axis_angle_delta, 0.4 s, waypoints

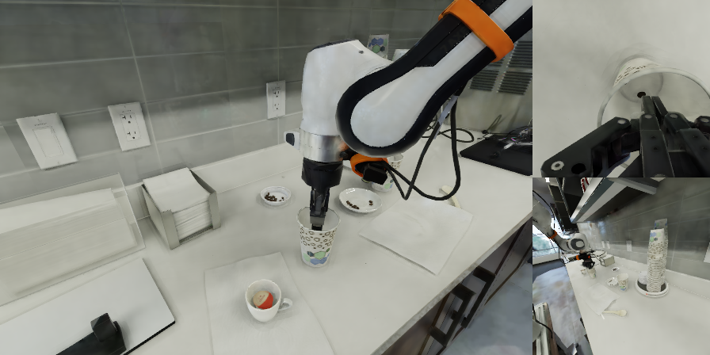R 491 192 89, 0 1 -100, -58 82 1, 5. Camera 231 544 447, 67 -56 -48, -66 -75 -3

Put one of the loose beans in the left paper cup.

position: -0.1 -0.1 0.7; rotation: -0.88 0.46 -0.10 0.5; gripper: 1.8
